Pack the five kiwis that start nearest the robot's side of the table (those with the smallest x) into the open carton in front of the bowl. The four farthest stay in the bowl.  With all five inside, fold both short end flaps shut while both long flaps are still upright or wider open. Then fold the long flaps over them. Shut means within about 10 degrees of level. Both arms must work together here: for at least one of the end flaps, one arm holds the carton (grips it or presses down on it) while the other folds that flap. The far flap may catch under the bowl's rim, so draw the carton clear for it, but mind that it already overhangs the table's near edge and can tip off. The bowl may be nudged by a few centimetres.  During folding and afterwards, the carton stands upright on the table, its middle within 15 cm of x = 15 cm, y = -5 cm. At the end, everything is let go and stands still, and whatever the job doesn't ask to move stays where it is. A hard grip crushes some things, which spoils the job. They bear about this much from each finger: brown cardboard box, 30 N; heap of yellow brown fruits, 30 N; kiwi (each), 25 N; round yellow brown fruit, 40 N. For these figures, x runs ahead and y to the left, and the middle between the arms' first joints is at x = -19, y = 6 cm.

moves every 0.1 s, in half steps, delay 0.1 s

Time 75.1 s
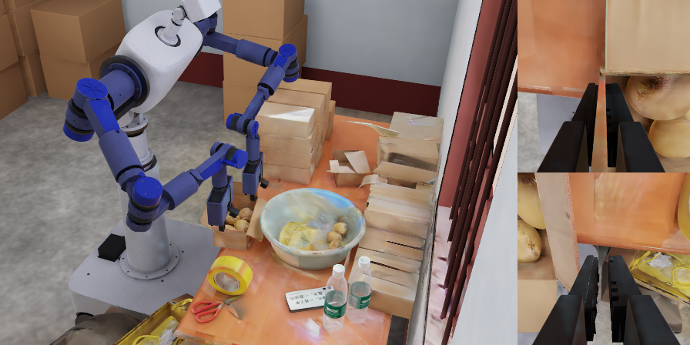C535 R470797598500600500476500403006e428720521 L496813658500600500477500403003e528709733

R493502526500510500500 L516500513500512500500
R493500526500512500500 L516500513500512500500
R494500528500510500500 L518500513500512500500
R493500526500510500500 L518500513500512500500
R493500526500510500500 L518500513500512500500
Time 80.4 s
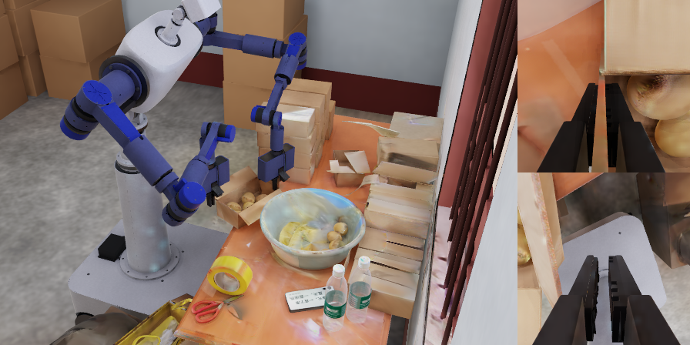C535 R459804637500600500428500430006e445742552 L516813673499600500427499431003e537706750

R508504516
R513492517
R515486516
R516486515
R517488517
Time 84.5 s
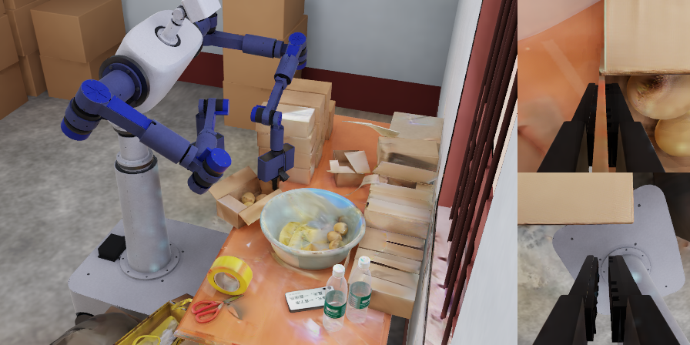C535 R453799670500600500427500431006e459738584 L516813673499600500427499431003e537706750

hold
hold
hold
L500502500500502500507
L500500500500502500507
hold
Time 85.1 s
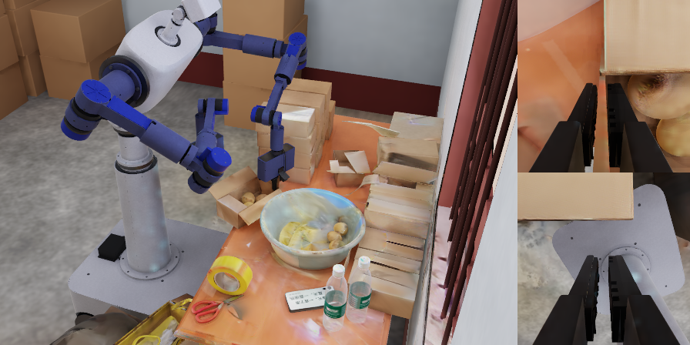C535 R453799670500600500428500431006e459738584 L516813673499600500426500432009e537706750

hold
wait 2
L500500500500500500509
L500500500500500500509
hold
hold
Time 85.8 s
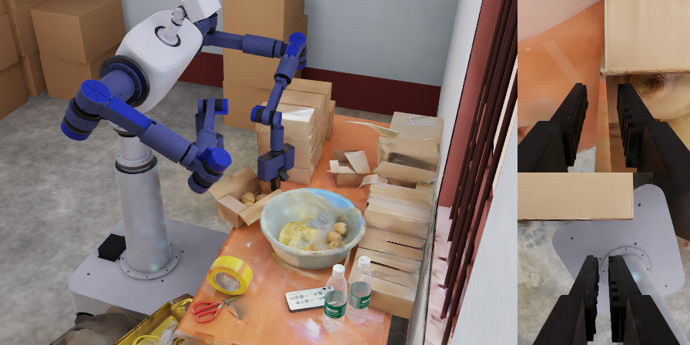C535 R453799670500600500428500431006e459738584 L516813673499600500426500432017e538705750

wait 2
L500488500
L500476500
L502484499
L499484498
L495476498
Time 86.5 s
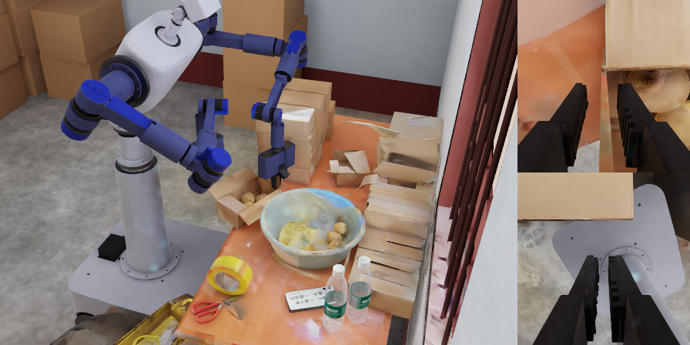C535 R453799670500600500428500431006e459738584 L516810673500600500426500432017e538703750

L497486497
L495486493500500500508
L491478493500500500508
L493486494
L493488494500500500505
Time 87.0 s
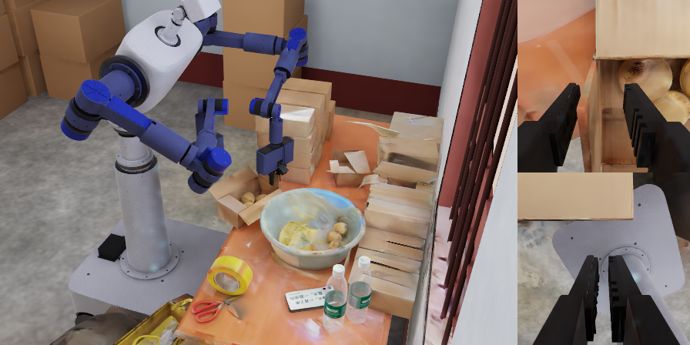C535 R453799670500600500428500431006e459738584 L514805671500600500426500432025e538701749

L490480491500500500505
L495486493
L493488492
L488484490
L484494485
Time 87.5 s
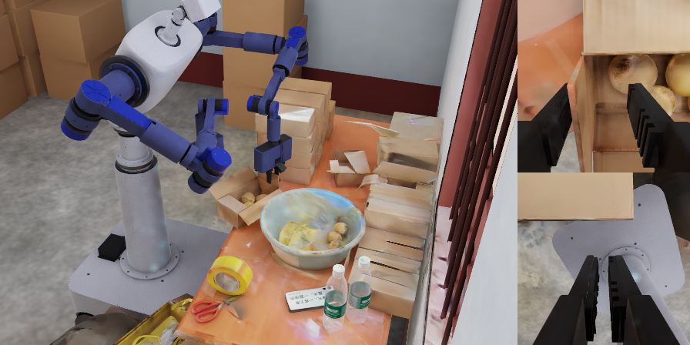C535 R453799670500600500428500431006e459738584 L512801669500600500426500432029e537699747

L482506481
L489504489
L490508491
L484514487
L488508492
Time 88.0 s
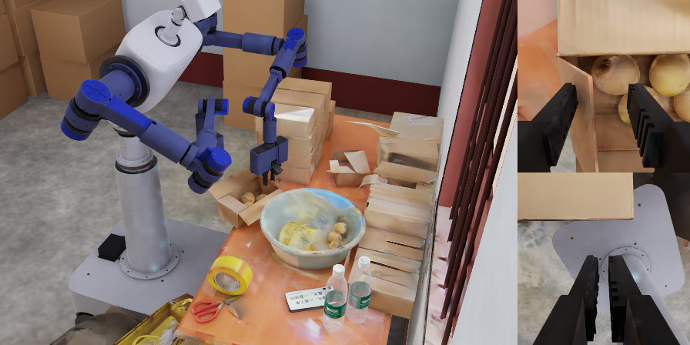C535 R453799670500600500428500431006e459738584 L508803666500600500426500432029e535700743

L493510492
L489518487
L491512493
L494514496
L493522492
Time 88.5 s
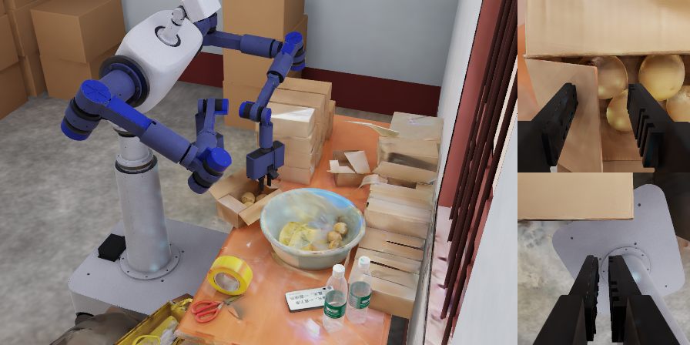C535 R453799670500600500428500431006e459738584 L506806664500600500426500432029e534702740

L494516496
L497514497
L497518497
L497518499
L498496501
